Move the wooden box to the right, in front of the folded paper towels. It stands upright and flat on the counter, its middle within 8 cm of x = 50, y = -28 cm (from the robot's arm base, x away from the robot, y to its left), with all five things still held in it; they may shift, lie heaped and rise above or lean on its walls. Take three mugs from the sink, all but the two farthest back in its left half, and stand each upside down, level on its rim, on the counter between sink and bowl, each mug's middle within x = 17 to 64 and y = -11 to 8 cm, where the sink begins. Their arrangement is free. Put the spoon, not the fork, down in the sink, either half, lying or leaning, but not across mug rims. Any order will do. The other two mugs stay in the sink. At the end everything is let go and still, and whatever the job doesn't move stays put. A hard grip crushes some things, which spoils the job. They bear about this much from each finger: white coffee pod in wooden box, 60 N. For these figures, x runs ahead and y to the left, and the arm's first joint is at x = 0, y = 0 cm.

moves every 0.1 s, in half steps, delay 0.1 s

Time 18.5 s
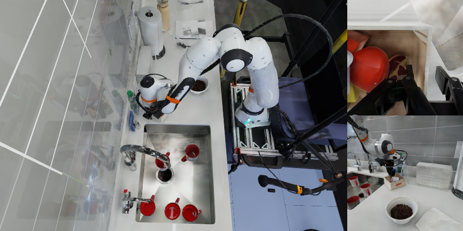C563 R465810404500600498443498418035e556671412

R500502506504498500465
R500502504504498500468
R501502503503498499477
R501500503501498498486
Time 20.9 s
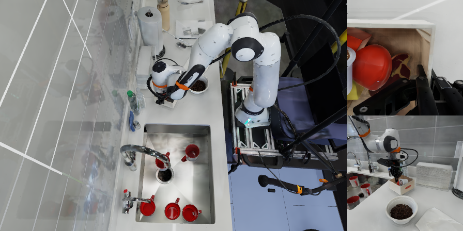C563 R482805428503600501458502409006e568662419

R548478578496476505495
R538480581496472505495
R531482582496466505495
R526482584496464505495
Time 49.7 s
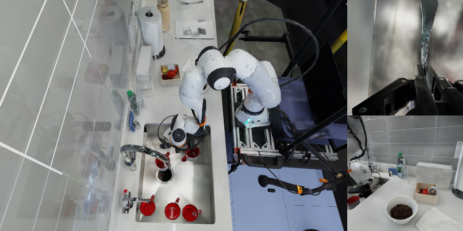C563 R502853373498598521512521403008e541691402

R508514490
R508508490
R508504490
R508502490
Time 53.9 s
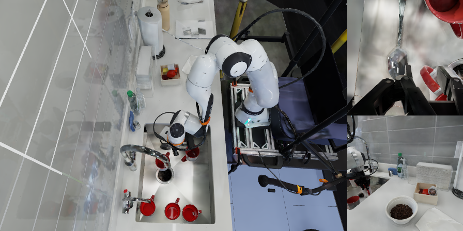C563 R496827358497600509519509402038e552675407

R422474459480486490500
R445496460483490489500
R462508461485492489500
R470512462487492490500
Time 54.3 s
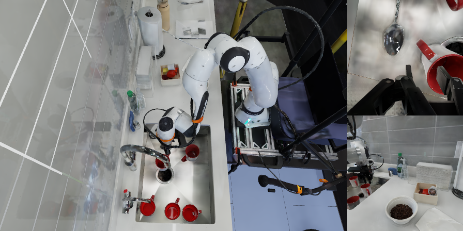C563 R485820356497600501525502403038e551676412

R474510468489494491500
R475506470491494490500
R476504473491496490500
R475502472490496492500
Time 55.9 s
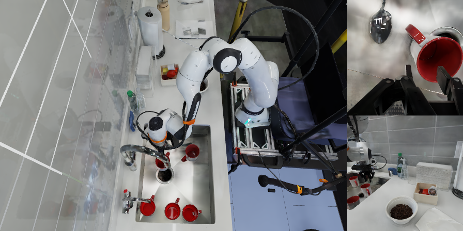C563 R478821350503600493528493404038e546683414

hold
R502496501
R502496501
R501496503
R501498503
R501498503
R501498503
R501498503
R501498503
R501498503
R501498503
R501498503
R501498503
R501498503
R499528502
R498558499
R497580497
R494592489
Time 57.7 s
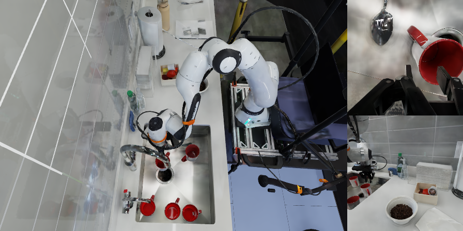C563 R479823351504600494528493404038e545684414

R488598482
R483582482
R483566484500500506500
R482546486500502506500
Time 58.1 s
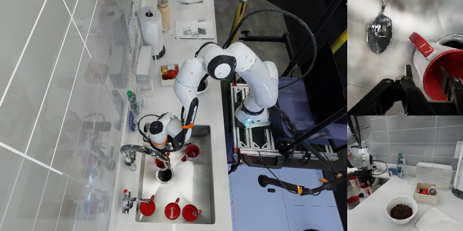C563 R480834351505600494529493405038e542689412

R482532486500502506500
R484524487500502506500
R485522489500502506500
R487524490500502506462
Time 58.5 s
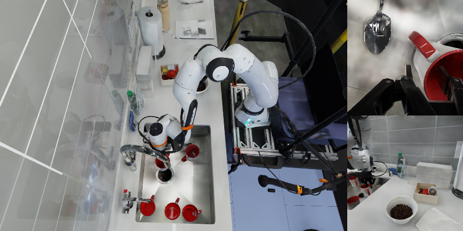C563 R480836350505600494529493405038e540692411

R487524490500500506462
R490522492498500504465
R492516493499500502474
R495508496499500502483
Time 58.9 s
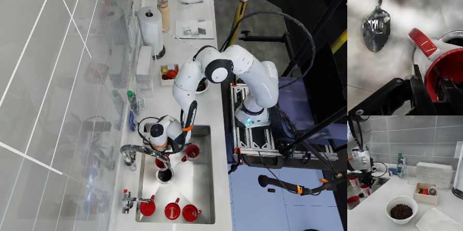C563 R479838349503600494529494404013e540693410

R496502498499500502492
R500500500500500500493
R502500501500500500493
hold
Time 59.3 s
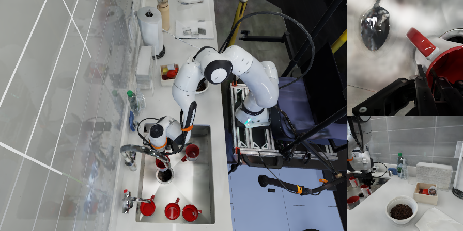C563 R478839349502600494529494404008e539693410

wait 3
R513472505
R524442510
R544410535
R565378559500498500493
R579358586500496500493
R571382574
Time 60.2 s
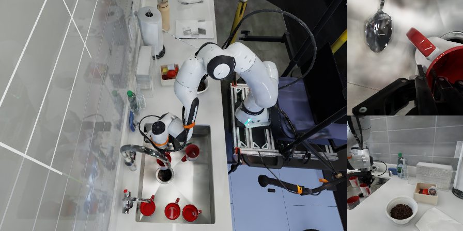C563 R481832351502600493529493404008e543688413

R578384584503494499493
R584386584501492498493
R592376592501490498493
R573400575503490499493
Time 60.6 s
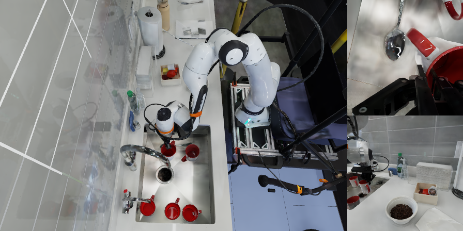C563 R488818362502600492529492405008e554674420

R575400585506490500493
R583396588506490500493
R592388598504490500493
R577416587511490500493
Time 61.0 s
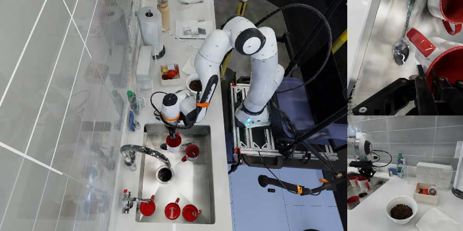C563 R495804371502599488531488406008e569663423

R571430590517490501493
R572456577518490499493
R577458577516488498493
R580464589518484499493
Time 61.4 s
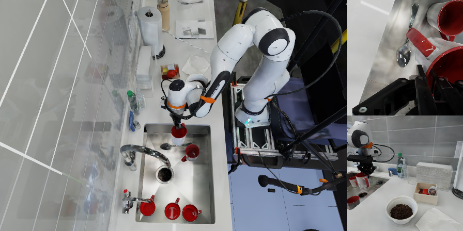C563 R503794379502599486533486407008e587653413

R581462598519482501493
R561464579518484503493
R562468571514480503493
R570474566508476501493
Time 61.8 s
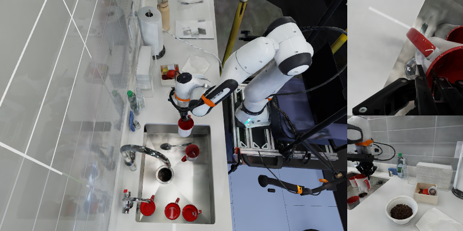C563 R512790390503600491538491408008e601651393

R582480568504472500493
R569484554503478499493
R569488552502478501493
R575490550500476500493
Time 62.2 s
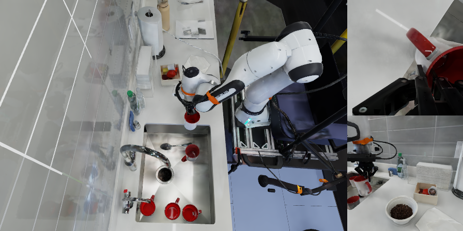C563 R520788399503600494548493412008e610651387

R581492555500474500493
R571492544500478500493
R564498539500480500493
R556504532500480500493
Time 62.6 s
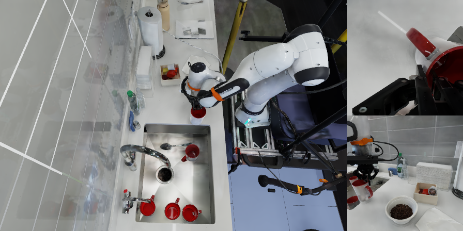C563 R529789407504600495556494417008e616652384

R551508528498482499493
R546510525497484501493
R537508521497486501493
R528504516497488503493
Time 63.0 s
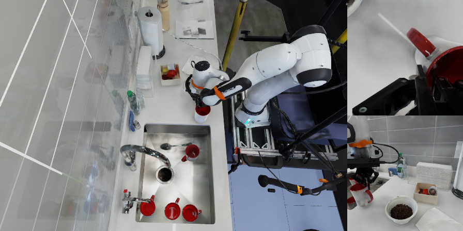C563 R535791411505600496562493422008e619652384

R518506509498492504493e514510476
R513508505498494504493e507508477
R509510504
R509514504
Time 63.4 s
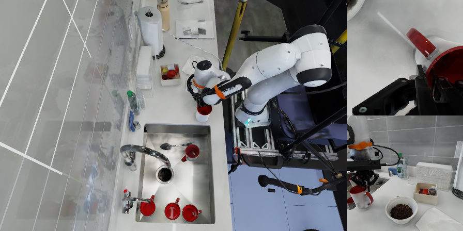C563 R537792412505600495564493423008e619652384

R508518506
R507516505
R507514503
R506508502
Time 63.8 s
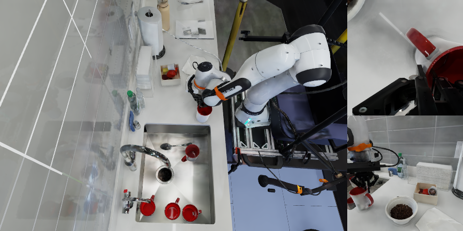C563 R537794413504600496564494424008e618652384

R506506502
R506504502
R506504502
R506504502
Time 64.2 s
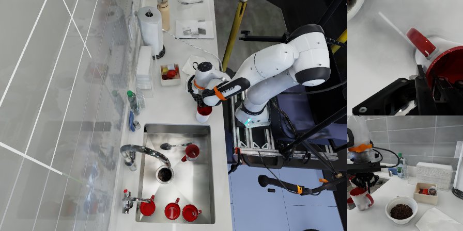C563 R537794413504600495564494424008e617652384

R508502501
R508502501
R508502501
R508502501501498498531
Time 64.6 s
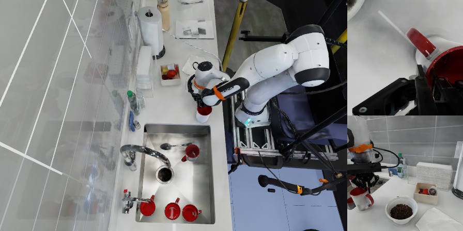C563 R537794413504600495565494424008e617652384

R508502501501498498531
R508502501501498498530
R506500500501500498521
R506500500500500500513
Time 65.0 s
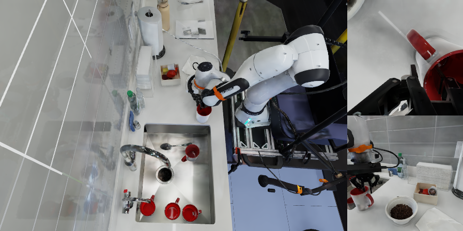C563 R537795413504600495565494424030e617652383

R504498502
R504498502
hold
hold
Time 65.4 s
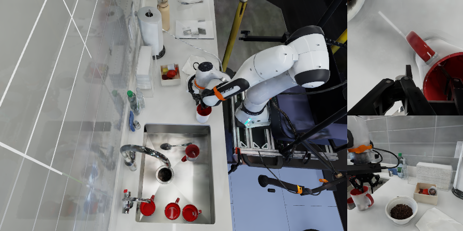C563 R538795413504600495565494424038e617652383

hold
hold
hold
hold
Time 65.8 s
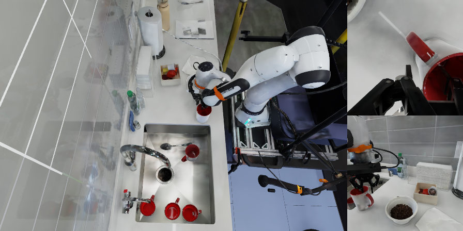C563 R538795413504600496565494424038e618653382

R497454497
R493406495
R480408470512498492500
R470426447525494486500
R475458440531494482500
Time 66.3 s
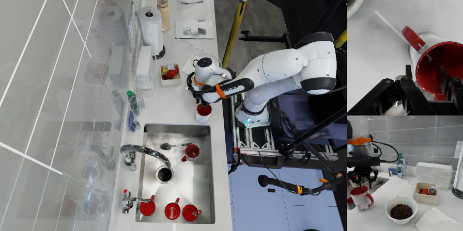C563 R537786410507600494566491425038e624656377

R480488432537494474540
R481504430541496469540
R484512450542496465540
R483514467542496465538
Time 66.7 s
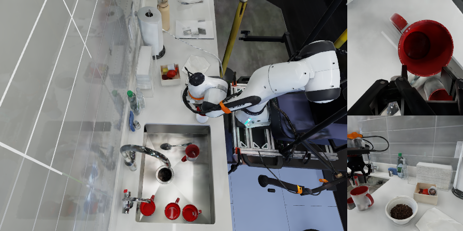C563 R536784400519597514569497428054e625659371

R483514482540498467530
R484514487537498468521e366478542
R484514487537496468513e365488534
R481514484534496469505
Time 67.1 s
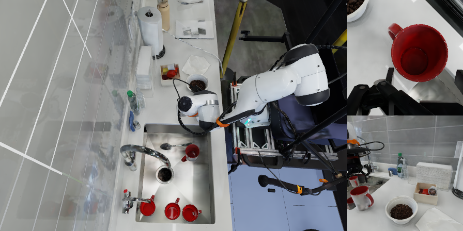C563 R539787399536585538572501430085e612659368

R478512480536496471500
R474508485537494474500
R470510490543490474500
R470516494547486474500
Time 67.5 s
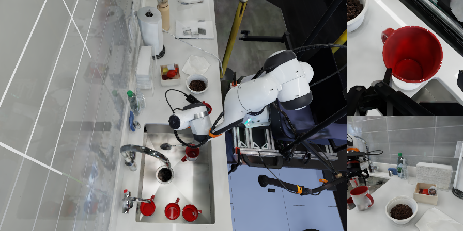C563 R541790397551570551573497431088e597664363

R467526495550484473500
R464534494551484471500
R458538492549484470500
R451538488547484470500
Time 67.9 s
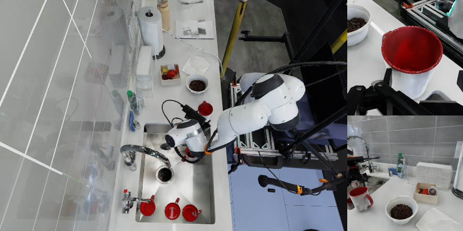C563 R543794397558547567576499435088e590679349

R443534485542484472500
R440528482538484477500
R438520481531484482500
R441506480521486491500
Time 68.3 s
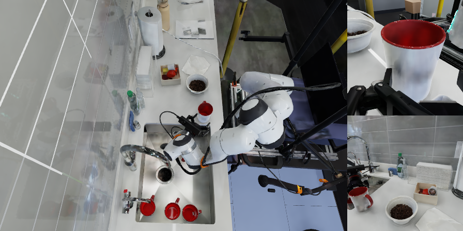C563 R544801398562521576578499437088e583699339

R442500478516486493500
R443496477514486493500
R445496475515486491500
R445500475516486492500
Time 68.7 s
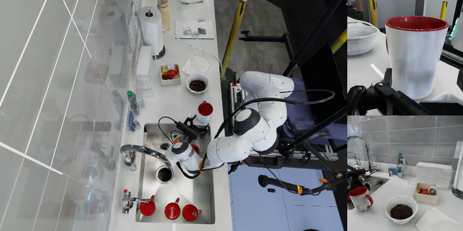C563 R543804398561508579579499439088e580711336

R446502478516486493500
R446498480510486497500
R447492481506488502500
R448486479502488505500
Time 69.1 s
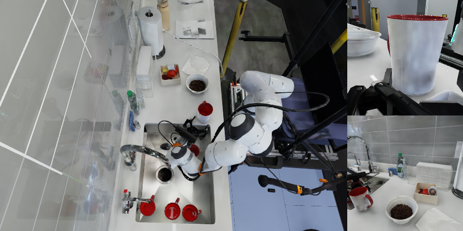C563 R542806397560498580580498440088e578718335

R452482476500488506500
R452480476498488506500
R453480477497490507500
R462484478497492507500
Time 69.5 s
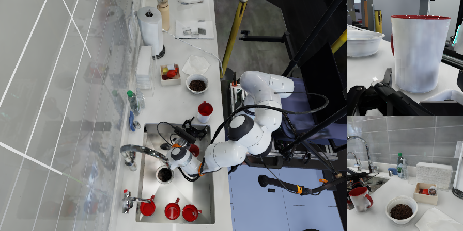C563 R540806397558497581581498442088e578720335

R476486486498496506500
R488490493
R498494499
R504498502
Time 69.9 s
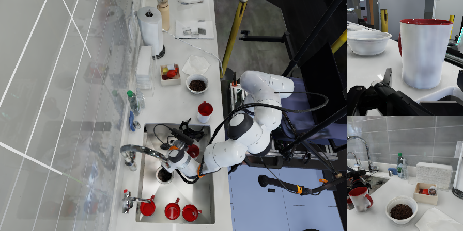C563 R535804394556499583583498444088e577719336

R506500502
R507502503
R507502503
R508502501
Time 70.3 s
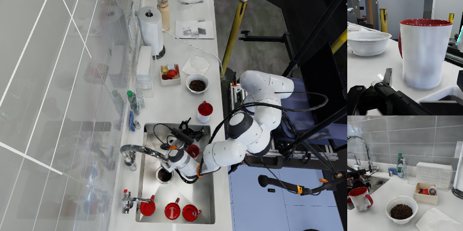C563 R535804394556500583583500444088e577718336

R506502500
R504502500
hold
hold
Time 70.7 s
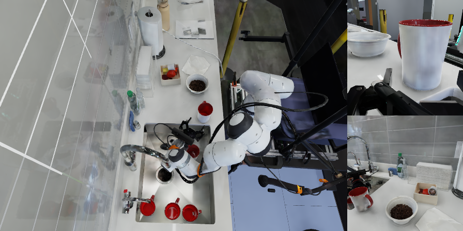C563 R536804395556499583583500444088e577718336

hold
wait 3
R499502502497510501500
R497502503499520502500
R496502505499530502500
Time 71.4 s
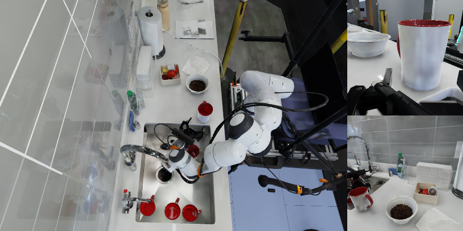C563 R536804395556499583583500444088e577718336

R495504502499538502500
R492506499499532502500
R492508494499520502500
R493508491500512500500
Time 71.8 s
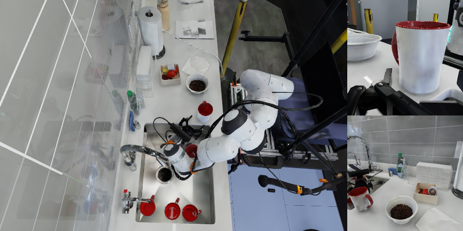C563 R536803397567500574574500433088e571718339

R497508486
R498508484
R496508488
R497508492
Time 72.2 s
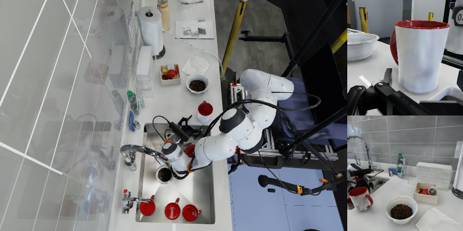C563 R536804396569500572572499431088e569719340

R496506498
R495502502
R497498503
R497496501
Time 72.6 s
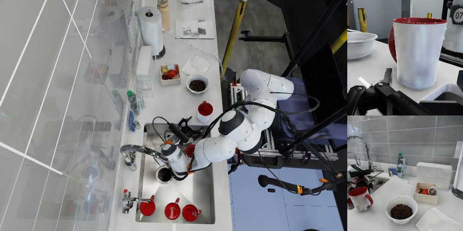C563 R536805395570499571571501430088e569721340

R500496500
hold
hold
hold
hold
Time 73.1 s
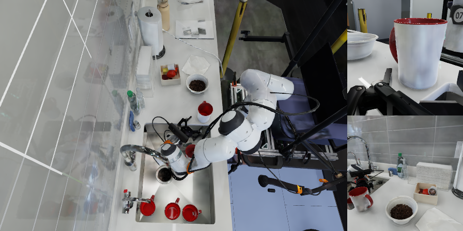C563 R535805395570499571571501430088e569722340

hold
hold
R518498518
R535498536
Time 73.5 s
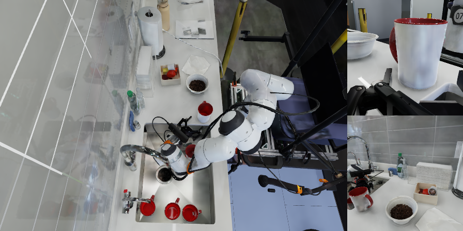C563 R536805395570499571571500430088e569722340

R549498550
R555500557
R557500556
R557500551495498502500
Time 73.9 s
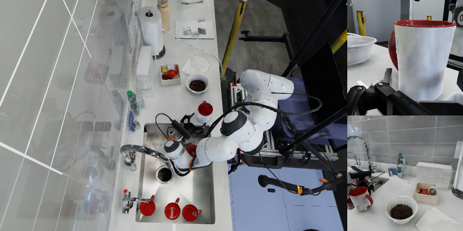C563 R541804402570497571571500430088e571720339

R551500545494498504500
R543500537494498504500
R530500523494498504500
R519502512494498504500
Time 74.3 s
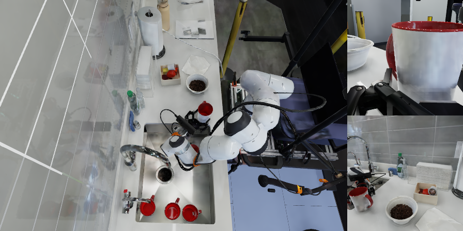C563 R547804408570497571571501430088e574718337

R511504505494498504460
R507504503495498502460
R506506502495498502460
R505506504497500503460
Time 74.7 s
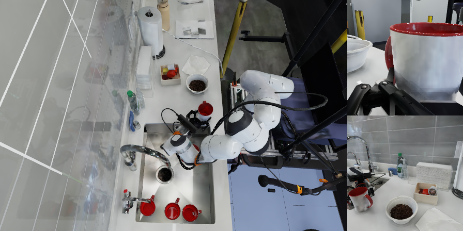C563 R549804409570498571571500430081e575716337

R505506504497500503460
R504506502497500503460
R502506501
R502506501
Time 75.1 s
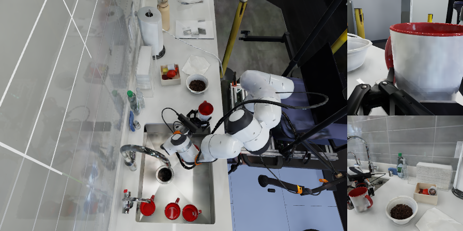C563 R549804409570499571571500430081e575715337

R500506500
R500506500
R485482494503496503490
R470460488506494507490
R444448477511490511490
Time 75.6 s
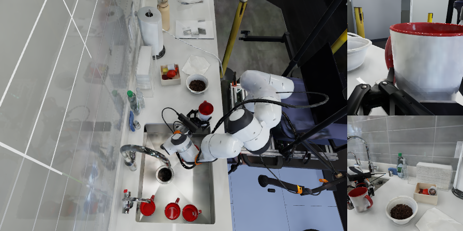C563 R549804409570500571571500430081e575714337

R425436467514486512490
R419434467517486511490
R416428463521486511490
R413426464523488512490
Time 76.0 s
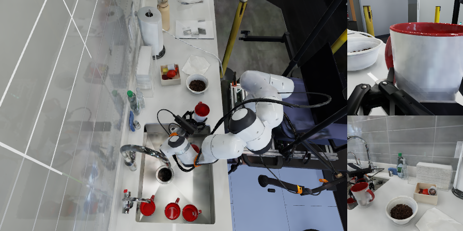C563 R540800405565505576575506435081e577712337

R417428466524488510490
R414428467526488511490e496534494
R410428466528486511490e494542493
R415432470529488510490
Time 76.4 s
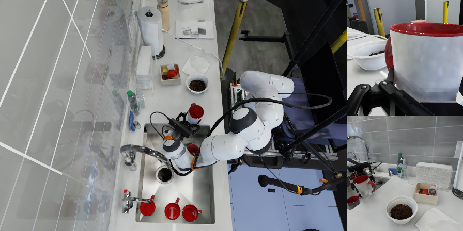C563 R529795400560507579578514439081e576712337

R437444479551492540490
R461456489571498570490
R479464494588502592490
R490472494592504602490
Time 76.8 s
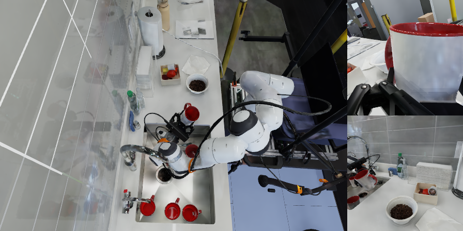C563 R521790398557507582572543446081e577716336

R493474491594504608490
R493474491595504610490
R493474491595504612490e537596485
R492474493595504612490e527586492
